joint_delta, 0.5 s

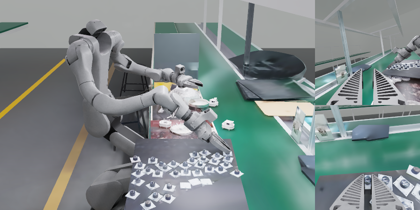R joints -51 -25 -18 -85 43 -60 -11, 770 -203 74, 74 17 -65, 18 -98 -5, 18. L joints 118 47 -17 -110 -42 -15 -33, 518 248 228, 79 -61 3, -60 -78 -15, 29. Camera 963 -1665 818, -32 88 -34, 94 35 0

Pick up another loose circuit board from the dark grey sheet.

R500494524497519491516494 L500504506488467526496532
